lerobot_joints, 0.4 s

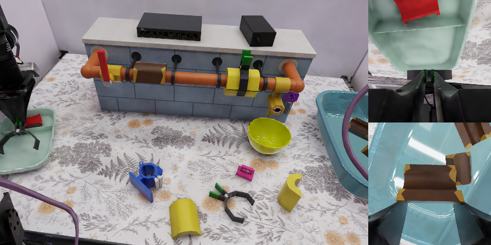R joints -36 90 66 -46 -31 -56, 305 -448 123, 54 24 -80, 43 -90 2, 70. L joints 24 118 95 -76 0 7, 290 440 84, -13 -8 -99, 30 -95 3, 14. Camera -113 2 519, 72 5 -69, 11 -99 4
{"right_j1.pos": -35.8, "right_j2.pos": 90.1, "right_j3.pos": 66.4, "right_j4.pos": -46.1, "right_j5.pos": -31.0, "right_j6.pos": -55.6, "right_grip.pos": 75, "left_j1.pos": 24.1, "left_j2.pos": 117.7, "left_j3.pos": 95.4, "left_j4.pos": -76.2, "left_j5.pos": 0.2, "left_j6.pos": 7.3, "left_grip.pos": 15}

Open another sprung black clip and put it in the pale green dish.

{"right_j1.pos": -33.9, "right_j2.pos": 95.1, "right_j3.pos": 55.5, "right_j4.pos": -32.3, "right_j5.pos": -31.5, "right_j6.pos": -55.2, "right_grip.pos": 32, "left_j1.pos": 24.3, "left_j2.pos": 134.0, "left_j3.pos": 105.7, "left_j4.pos": -85.0, "left_j5.pos": -2.4, "left_j6.pos": 4.5, "left_grip.pos": 0}
